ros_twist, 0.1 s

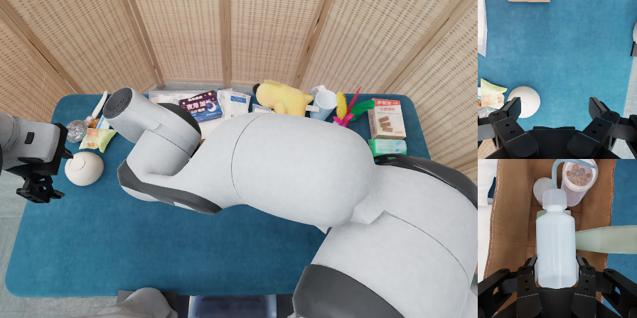R 412 135 144, 0 -26 -96, -98 -17 4, 42. L 321 396 292, -1 1 -100, -100 -6 1, 85. Camera 153 0 855, 37 0 -93, 3 -100 2

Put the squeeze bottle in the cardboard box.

right_twist: {linear: {x: -0.002, y: -0.001, z: -0.032}, angular: {x: 0.00, y: 0.00, z: 0.00}}
right_gripper: {position: 0.003}
left_twist: {linear: {x: 0.000, y: 0.000, z: 0.000}, angular: {x: 0.00, y: 0.00, z: 0.00}}
left_gripper: {position: 0.085}
